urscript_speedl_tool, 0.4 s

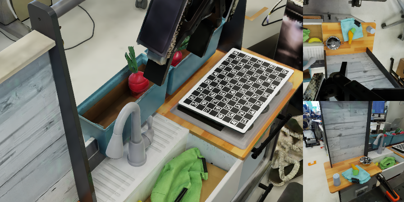R 26 320 377, -26 95 -15, -52 -27 -81, 85. Camera 916, 0 70 72, 100 0 0

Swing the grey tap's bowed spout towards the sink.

speedl(in_tool([-0.093, -0.196, 0.137, -0.07, -0.22, 0.54]), a=5)
rq_move(0)
